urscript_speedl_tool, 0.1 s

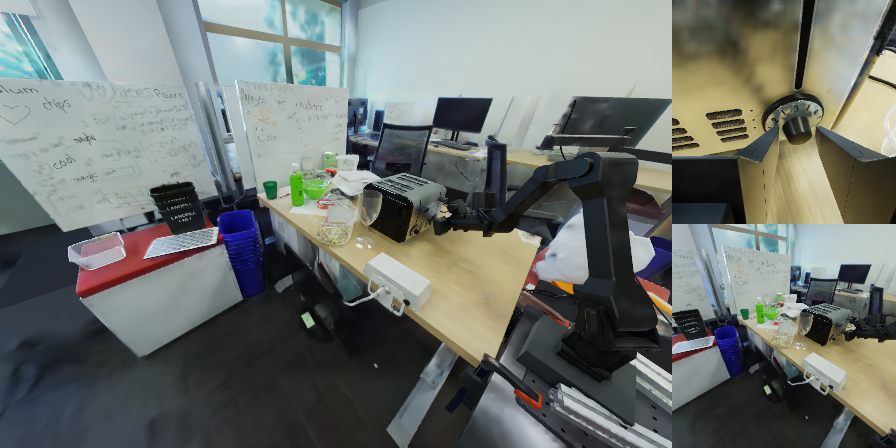R 437 424 716, -35 47 81, 91 -4 42, 28. Camera 476, 1 53 85, 100 -2 0

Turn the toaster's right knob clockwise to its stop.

speedl(in_tool([-0.001, 0.002, 0.007, 0.03, -0.01, -1.66]), a=5)
rq_move(172)
